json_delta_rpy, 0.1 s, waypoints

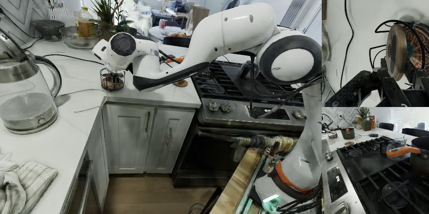R 823 232 94, 70 -30 -65, -60 25 -76, 28. Camera 201 600 472, 48 -62 -62, -70 -69 15

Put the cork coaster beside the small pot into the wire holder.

{"arm": {"position": {"x": -7.8, "y": 2.0, "z": 8.7}, "rotation": {"roll": -0.1, "pitch": 0.0, "yaw": -0.1}}}
